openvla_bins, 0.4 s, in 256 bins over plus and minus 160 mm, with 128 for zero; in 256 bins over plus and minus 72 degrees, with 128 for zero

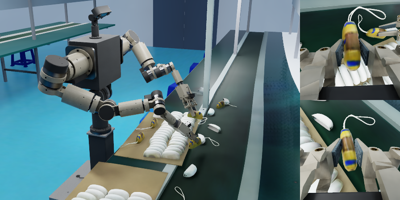R 232 206 1720, 60 51 61, 59 24 -78, 24. L 254 78 1866, 40 89 -24, -63 7 -77, 27. Camera 861, 0 -94 -34

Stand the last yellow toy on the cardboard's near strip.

128 128 128 128 128 128 0 71 85 90 121 171 129 0
